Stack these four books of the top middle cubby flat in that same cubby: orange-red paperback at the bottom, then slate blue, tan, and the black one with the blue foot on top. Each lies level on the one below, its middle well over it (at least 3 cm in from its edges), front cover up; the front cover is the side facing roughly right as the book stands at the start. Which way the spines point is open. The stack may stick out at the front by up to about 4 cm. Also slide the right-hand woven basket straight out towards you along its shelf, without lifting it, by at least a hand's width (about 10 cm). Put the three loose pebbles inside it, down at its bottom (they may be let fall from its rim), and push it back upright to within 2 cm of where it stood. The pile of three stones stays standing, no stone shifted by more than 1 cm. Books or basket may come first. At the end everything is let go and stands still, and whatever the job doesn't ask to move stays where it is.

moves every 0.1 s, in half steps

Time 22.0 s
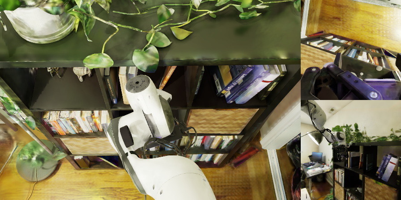C564 R510757337522597488405518475087e528650237

R520516498491508519500
R540530499484516539500
R568546505478524561500
R569552507479526569500
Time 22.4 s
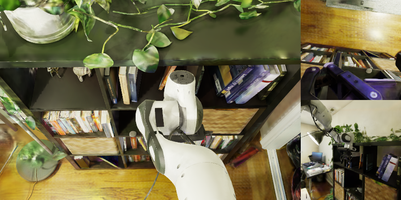C564 R520764336489596475402485488087e531651243

R568554511486532573500
R572552518493538572500
R571550524503544568500
R573550531508548564500
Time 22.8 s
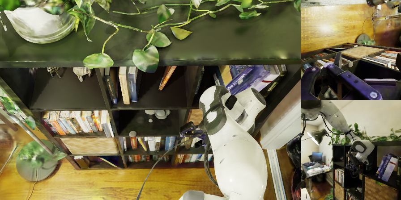C564 R536775340437576484422439516087e540655259

R574552541516554556500
R575552545519558550500
R576552552523564539500
R576552555523568533500
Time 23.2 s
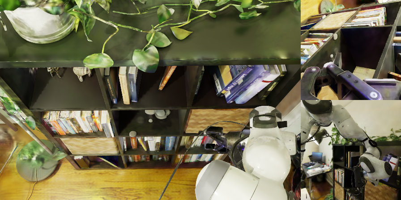C564 R552786349418550527459415533087e552663271

R576552563523574522500
R576554563524576514500
R575554569518578502500
R574554573514578498500
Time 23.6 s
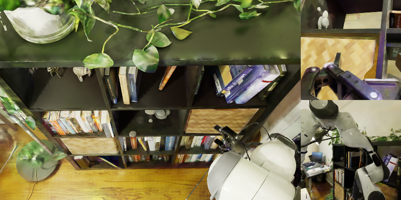C564 R570797362443537574486408536087e559669277

R574554579509578492500
R576554582505580487500
R563544570499566487500
R550534560498554489500
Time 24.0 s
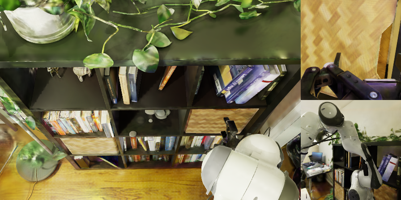C564 R583807376489537592498407537087e557674284

R530518532499528493500
R512506508500510497500
R504498496
R504496499
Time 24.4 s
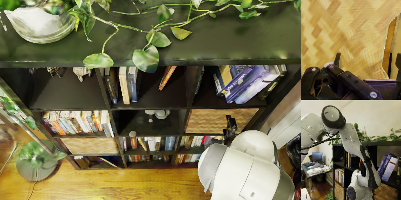C564 R586809378498538592499408538087e556675286

hold
hold
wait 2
R499506520
R497516541
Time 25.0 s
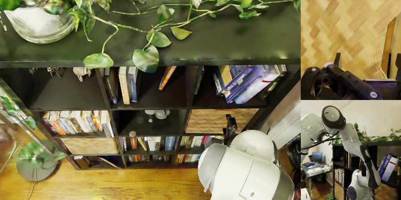C564 R586809379498537593499407537087e556675286

R497524549
R497524544
R502514531
R502512528
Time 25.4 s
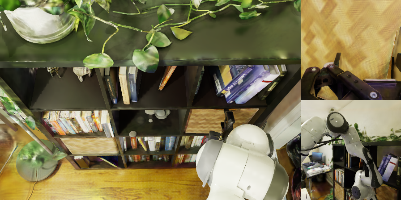C564 R585812389497537593499407537087e556681291

R499514523
R499516520
R501516507494502500500
R503514497490502498500
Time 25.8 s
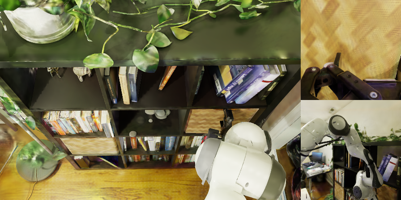C564 R585815391498539592499408539087e556683293

R500508489486500500500
R499504482482500501500
R501504477480500499500
R501504475480500499500
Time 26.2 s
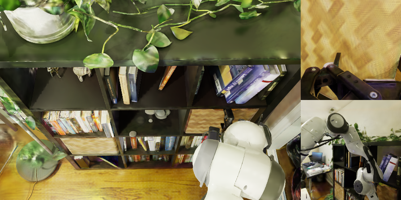C564 R586815389498550587499413550088e554680291

R498506472476496503500e498484486
R498506463469494505500
R500506459462492506500
R497506459463492507500
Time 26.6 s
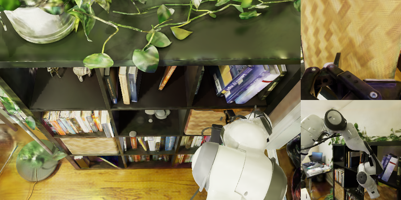C564 R586815383493566574499425567088e553676288

R496506455461492509500
R498506448459492511500
R496504440456490511500
R497506453470494509500
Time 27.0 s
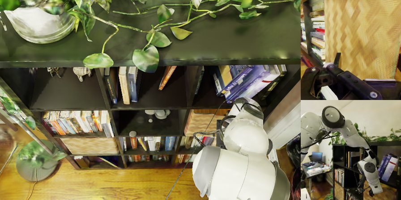C564 R585813376484582555499444583088e552673285

R496506449469494507500
R499510460477496505500
R499508443469496505500
R498508428465498503500
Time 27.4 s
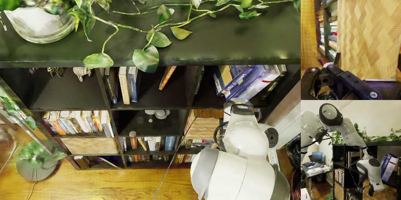C564 R585813369480589540498459591088e550670283

R499504408459498503500
R500504407463500499500
R503504421475500496500
R504504434483500494500
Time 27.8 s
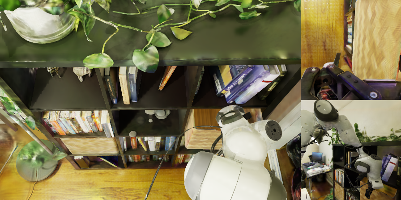C564 R586812354481596520498479598088e546666279

R502502441492502491500
R504502439493502490500
R500500462496502493500
R499500484
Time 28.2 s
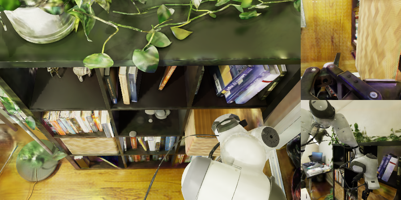C564 R586812345486598517498483598088e544663275

hold
hold
hold
R501496510
R499490520
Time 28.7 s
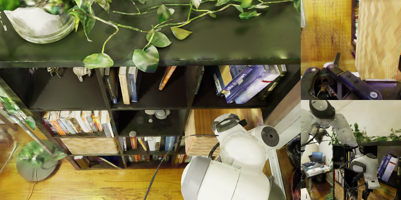C564 R586812346486598517498483598088e544663275

R499474523
R500464514
R490438507501492499500
R480418508503486497500
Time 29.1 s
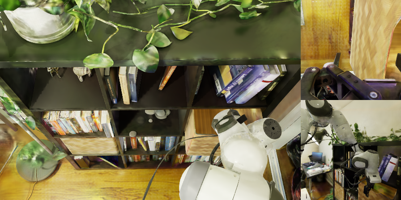C564 R585803350486598517494482598088e542660271

R434428518506456486473
R399452529511426476473
R377472535515416469475
R388470533515418469485
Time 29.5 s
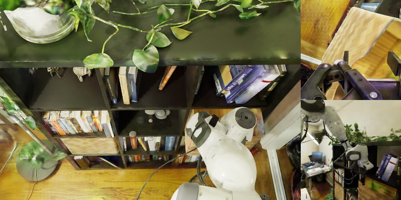C564 R567794355493598519449480584065e537655261

R397462530515418469495
R391462533514416471500
R380494535514422474500
R377518535514426476500
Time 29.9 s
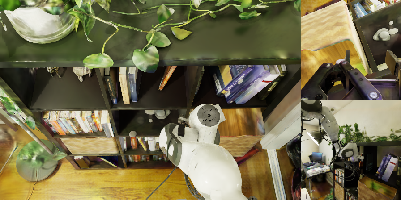C564 R540788363499596527405491529060e533654258

R390564534513446485500
R403590531512464492500
R417610528510474496500
R415608530511478498500
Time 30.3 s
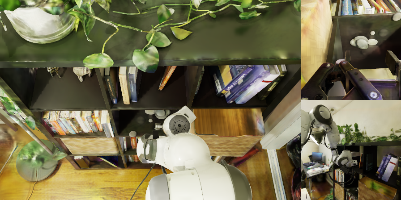C564 R519807368497594534400496501060e525664276

R420608528510478499500
R418610527509478497500
R417610528509480497500
R417608531510480499500
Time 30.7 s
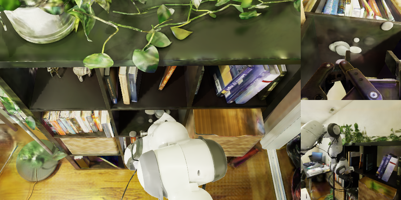C564 R505828371494592538401498487060e520679294

R414608528510478499500
R418608530509478497500e444614552
R420610531510480499500e439618540
R418610533511482500500
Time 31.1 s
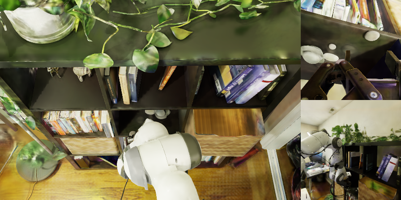C564 R487851376488590542404501471060e510702305

R442594535511490503500
R463574537510498507500
R482532525505500506500
R493508510
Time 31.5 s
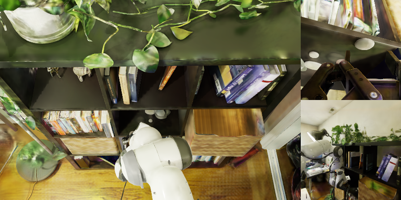C564 R478867381484587547406500467060e506722309

R500492503
R499492501
hold
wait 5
R495524510
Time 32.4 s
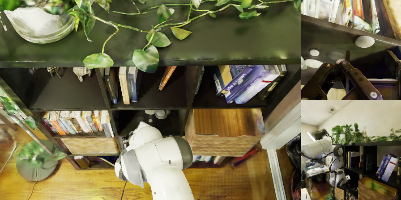C564 R478866381484587547406500467060e506721309

R492546521
R491554528
R491542525
R494526520
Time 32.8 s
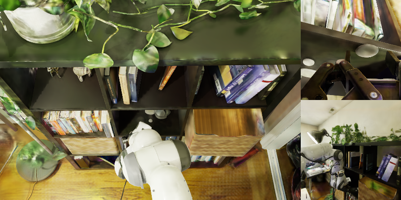C564 R477875385483587546406500467060e506731309

R492524518
R497518511501500499460
R498508504501500499460
R500500503500500500460
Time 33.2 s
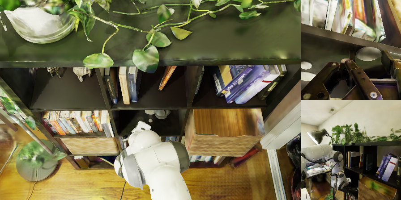C564 R476878387484587547406500466043e506735309

R499498501500500500460
R500500500500500500462
R499500499500500500465
R500500500500500500465
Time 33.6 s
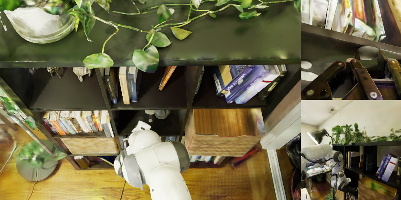C564 R476878387484587546406500467034e506733309

R500500500500500500465
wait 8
R500474500
R500446500
R512420489
R522416477
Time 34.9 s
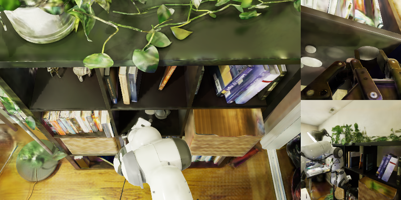C564 R477866386484587547406500467034e507722309

R547412454494500497490
R561402443494498497490
R570390443492502497490
R570388451493504498490
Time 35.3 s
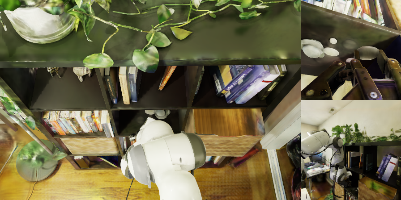C564 R488849378486589544405501468034e513702306

R563388465492508500490
R560386474492512500490
R562384481490514501490
R563382482490516501490
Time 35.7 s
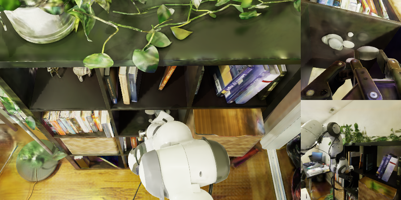C564 R501825373490591540403500476034e521678293

R566382482493516501490
R564384484493516501490
R570396484492516500490
R585402489492518500490
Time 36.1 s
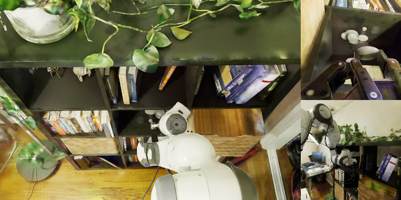C564 R518799370495593536400498491034e530660272

R608430495494520500490
R620454497496520498490
R627484504499522496490
R628492512499522496490
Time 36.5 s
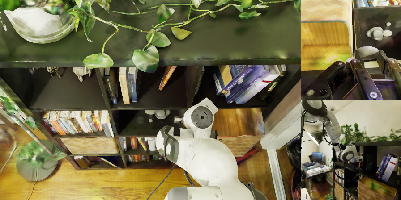C564 R544790369502594534400499508034e535656264

R611514511499516496490
R597532510499512496490
R559552508500506497490
R537558507
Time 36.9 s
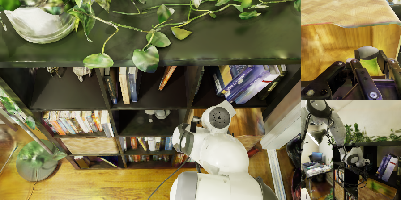C564 R562797370507594533401502516034e539659270

R514536506501498499520
R504510507501498499520
R496492504500498500520
R497496500500500500515
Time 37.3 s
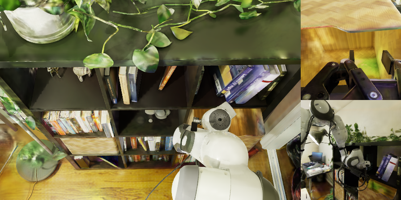C564 R563800371508594533401503515051e540661273

R503500500500500500505
hold
hold
hold
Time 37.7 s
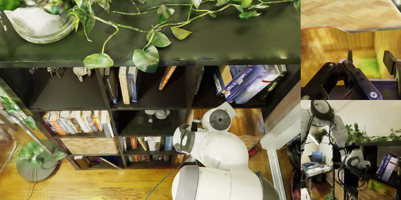C564 R563800371508594533401503515054e540661273

hold
hold
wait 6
R486472500
R473444500
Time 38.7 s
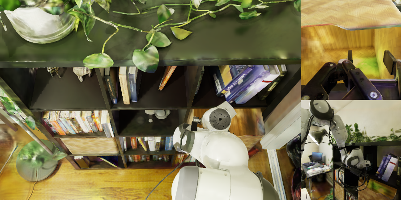C564 R562799371508594533401503515054e540661273

R422440502496488501490
R385460497493478504490
R364492504494476505491
R367502507497478506500
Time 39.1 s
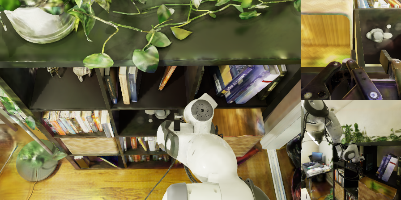C564 R538791372500595531400500500044e533658267

R387542507501484504500
R399578509506490503500
R427618510511496500500
R440624512514498500500
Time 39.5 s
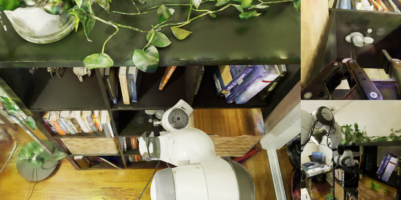C564 R518808373496594534400498493044e527666279

R450624511514500500500
R450622514511502500500
R447622522511504500500
R448620532513504499500
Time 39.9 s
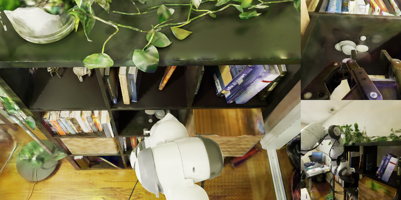C564 R507834375496591541400498494044e517686298

R461618552513508499500
R471612571511512498500
R477598593509514497500
R482590601506516497500
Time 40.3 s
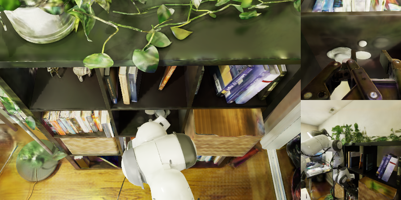C564 R502854387500588547400499501044e507709307

R487570586504514499500
R492552568506510497500
R497524532503506497500
R498504513
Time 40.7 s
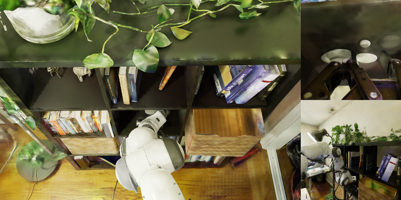C564 R500867400505587549400500509044e500727307

R499492501
R501494501
hold
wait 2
R501520513
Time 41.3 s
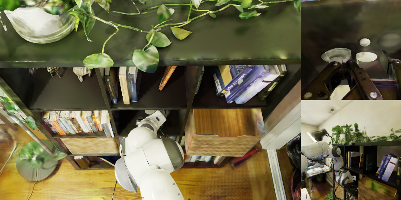C564 R500866400505587549400500509044e500726307

R501546524
R503554530
R503546527
R501528521
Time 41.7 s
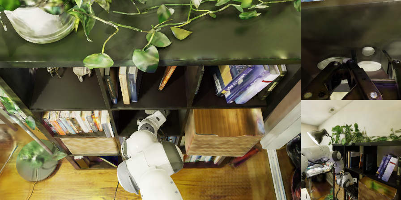C564 R501875405505587549400501509044e501738307

R499524520
R500516511501500501460
R501506504500500500460
R500498500500500500460
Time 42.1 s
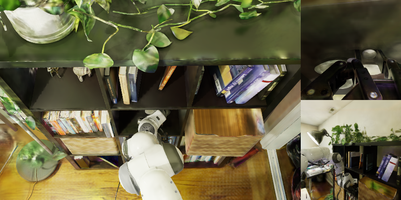C564 R501878407505587550400500509026e501742307

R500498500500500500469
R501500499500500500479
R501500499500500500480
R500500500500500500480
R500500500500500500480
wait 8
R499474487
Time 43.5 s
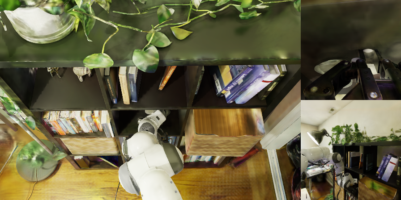C564 R501878407505587550400500509020e501741307

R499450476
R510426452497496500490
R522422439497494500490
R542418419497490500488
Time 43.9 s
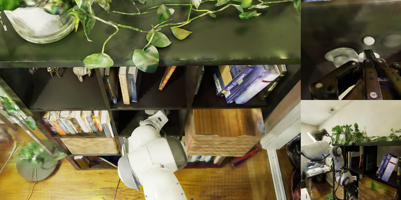C564 R504863397504587549400501506001e504722308

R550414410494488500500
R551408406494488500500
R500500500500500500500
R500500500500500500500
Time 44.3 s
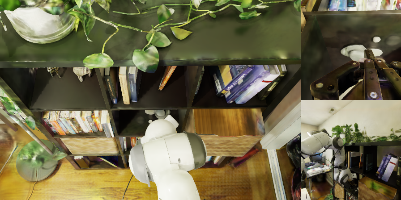C564 R510853387501588547400501502000e513704307

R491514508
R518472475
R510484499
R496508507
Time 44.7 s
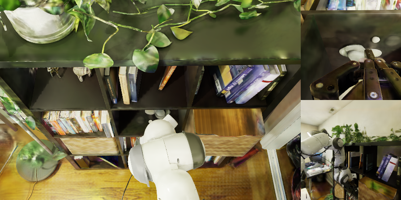C564 R511851386501589546400501501000e512705307

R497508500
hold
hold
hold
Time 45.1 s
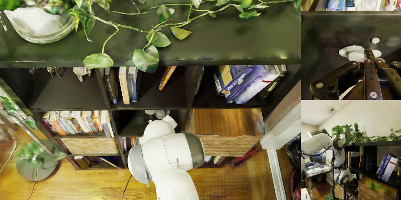C564 R510852386502588547400501501000e512706307

hold
R491514514500502500540
R482528525501504501540
R475542534503504500540
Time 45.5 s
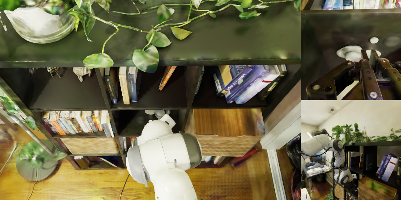C564 R508855389502588547400501503016e510710308

R476544533503504500531
R479540536503506500521
R477538537503506500512
R479540536503506500500
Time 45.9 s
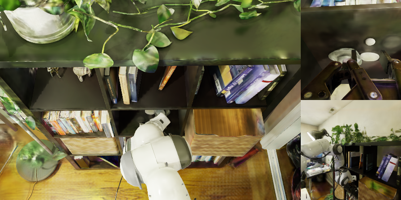C564 R504862395503587548400500506042e505720308

R476542533
R485544536501504501500
R492548538
R499544531
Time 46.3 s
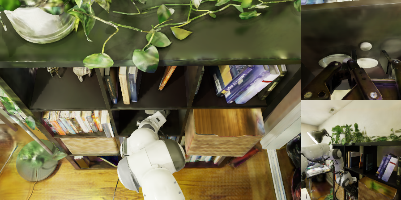C564 R500872402504587549400500508042e502732308

R499536523
R501524516
R501522516
R504516510501502499460
